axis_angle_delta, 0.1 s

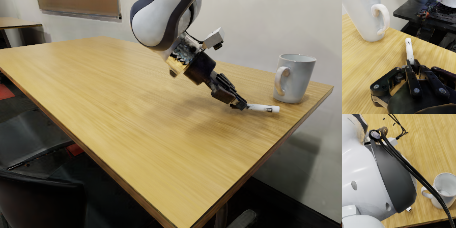R 505 -65 27, -72 -36 -60, -47 88 3, 16. Camera 287 444 276, 59 -65 -47, -74 -67 -1

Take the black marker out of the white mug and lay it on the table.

position: 0.6 -0.4 -0.6; rotation: -0.90 -0.30 0.30 1.8; gripper: 0.0
